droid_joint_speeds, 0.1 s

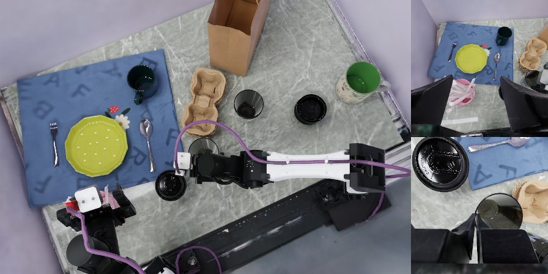R joints 62 102 76 -22 6 -5, 230 86 127, 40 53 -75, 88 -46 14, 4. L joints 23 49 75 -51 26 11, 239 330 366, 93 -10 -36, -10 -100 1, 86. Camera 66 139 1309, 20 -8 -98, -42 -91 -1

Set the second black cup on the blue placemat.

[0.00, 0.04, -0.08, 0.12, -0.01, -0.01, 0.99, -0.06, 0.00, 0.01, -0.01, -0.07, -0.02, 0.00]
